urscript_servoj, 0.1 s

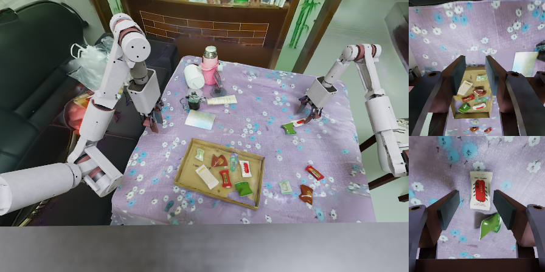R joints 151 -62 -117 -56 40 108 77, 657 -455 42, 1 1 -100, -96 -29 -2, 51. L joints -125 -103 132 -109 -24 141 -134, 498 145 198, 1 -1 -100, 95 -30 1, 30. Torso joints 502. Base. Head 0 57. Camera 117 1 716, 54 -2 -84, -1 -100 1
servoj([2.6359, -1.0801, -2.0413, -0.9690, 0.6937, 1.8763, 1.3492]) # right
rq_move(90) # right
servoj([-2.1876, -1.8001, 2.3099, -1.9020, -0.4179, 2.4538, -2.3332]) # left
rq_move(157) # left
set_torso([0.502])
set_base([0.000, 0.000, 0.0000])
set_head([0.0000, 1.0000])

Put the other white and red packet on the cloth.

servoj([2.6187, -1.0709, -2.1067, -0.9425, 0.7383, 1.8239, 1.3769]) # right
rq_move(156) # left
set_base([0.000, 0.000, -0.0003])
set_head([0.0000, 0.9986])
